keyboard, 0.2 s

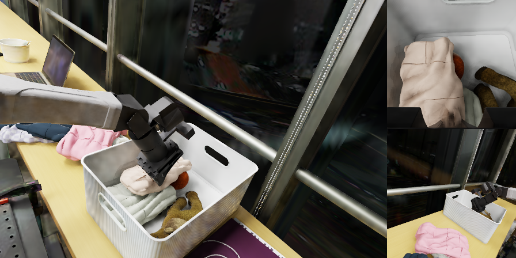R -4 466 520, 41 82 41, 71 0 -71, 22. Camera 551, 10 48 87, 98 -21 0

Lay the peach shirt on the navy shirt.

> a8 r31 s7 x22
